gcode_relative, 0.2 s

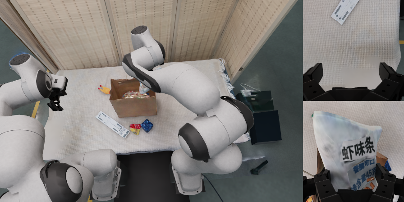R 445 -53 337, -5 -12 -99, -96 -27 8, 61. L 327 420 341, 0 0 -100, -100 2 0, 85. Camera -122 -35 1132, 47 -2 -88, -6 -100 -1

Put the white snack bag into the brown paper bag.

T1 G91 G1 X-2.2 Y23.8 Z-1.6 A1.1 B-1.0 C-4.6 S61.4
